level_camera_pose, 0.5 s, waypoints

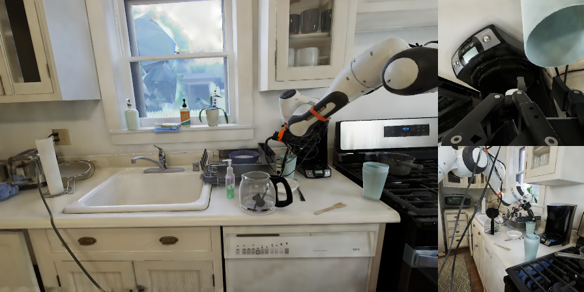R 394 288 1080, 31 83 47, -74 -11 67, 36. Camera 453, -1 23 97, 100 4 0
R598572520531583547426489567036

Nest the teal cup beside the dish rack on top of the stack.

R596577514522582552416489553036
